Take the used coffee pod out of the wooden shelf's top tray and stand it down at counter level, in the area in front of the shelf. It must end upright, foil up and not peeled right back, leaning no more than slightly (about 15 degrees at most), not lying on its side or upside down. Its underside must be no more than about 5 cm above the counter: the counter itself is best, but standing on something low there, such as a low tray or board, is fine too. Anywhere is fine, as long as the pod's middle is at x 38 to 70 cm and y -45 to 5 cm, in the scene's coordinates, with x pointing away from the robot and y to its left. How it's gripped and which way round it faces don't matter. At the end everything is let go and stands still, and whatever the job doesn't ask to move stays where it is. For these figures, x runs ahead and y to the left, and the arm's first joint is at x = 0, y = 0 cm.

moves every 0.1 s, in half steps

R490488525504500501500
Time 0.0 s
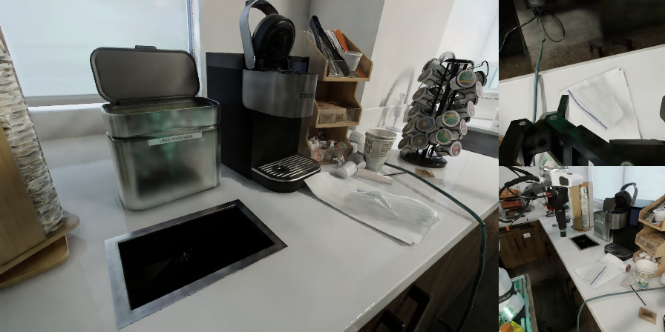C526 R611507344491599494407489465088e656440235

R480474552506500501500
R480474554506500501500
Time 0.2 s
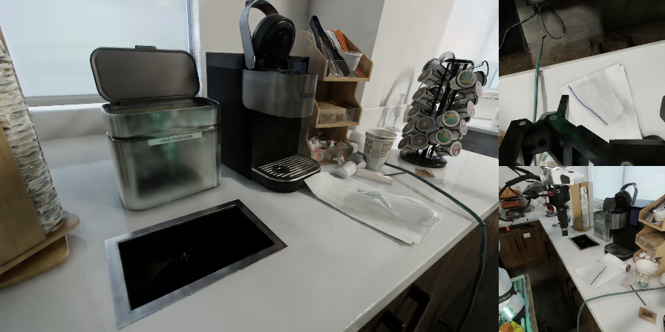C526 R610506345491599495407489465088e656440235

R474468567508500501500
R468466578510500502500
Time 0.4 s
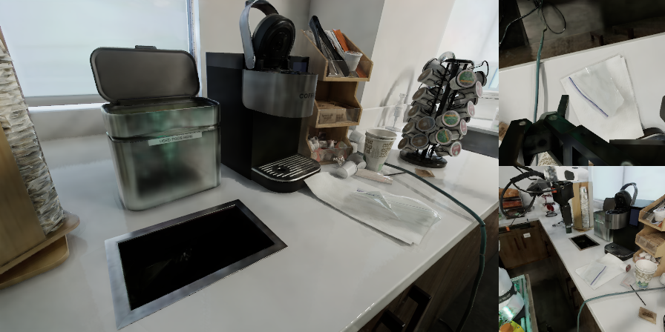C526 R609503350490600498407490465088e654438239

R463462585512500502500
R460460591514500502500
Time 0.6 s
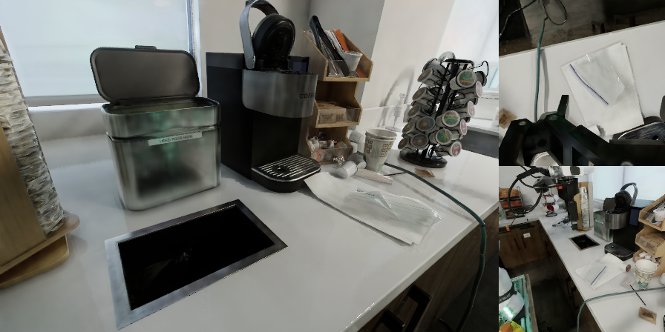C526 R607501356490599501407491465088e653437242

R457460595516502502500
R457460595516502502500
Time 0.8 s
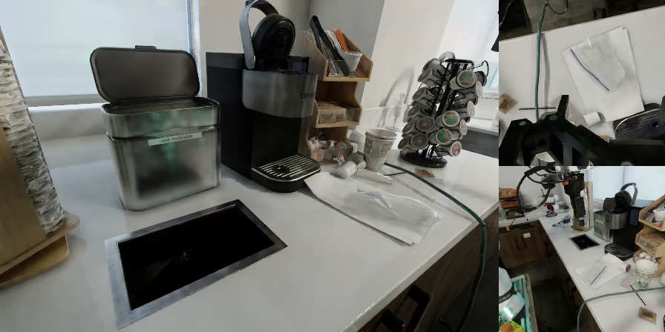C526 R604498363489599505407492465088e651436246

R457460595516502502500
R457462595518502503500
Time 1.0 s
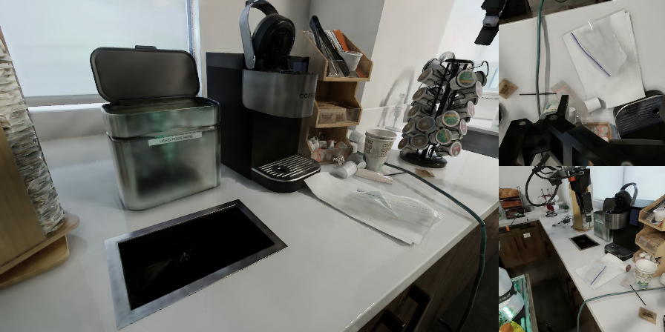C526 R602495369489599510407493464088e649435250

R457462595517502505500
R457466595519502505493
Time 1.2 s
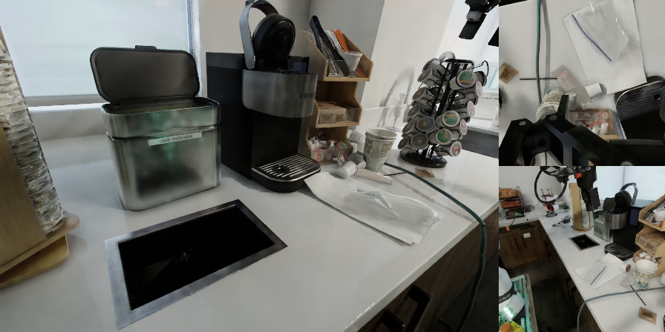C526 R599493376488598514407493464088e648434253

R457466597519504505493
R457468595520504503494
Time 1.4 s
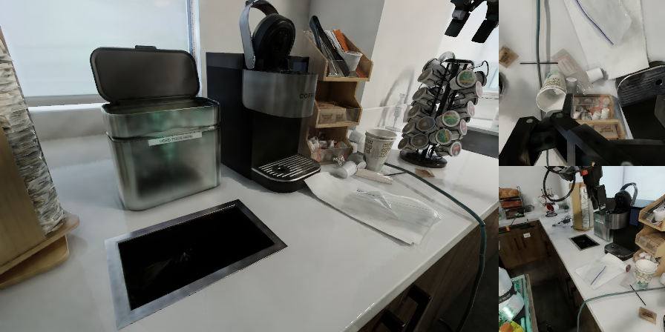C526 R597491383486597520407494464081e646433257

R457470597520504503500
R457472597520504503500
